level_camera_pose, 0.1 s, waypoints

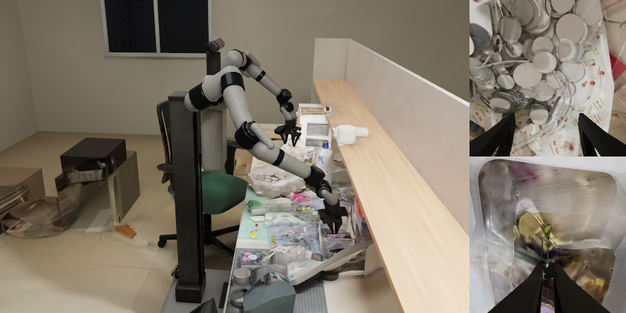R 379 825 1413, 15 99 -1, 99 -15 -4, 9. L 292 707 2141, 1 100 1, -70 0 72, 57. Base. Camera 856, 0 34 94, 100 0 0
R595706603515599499599485496009 L573677785501600501430500572057 B500500500

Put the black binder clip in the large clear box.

R595706604515599498599484497022 L573677785500600501430499571058
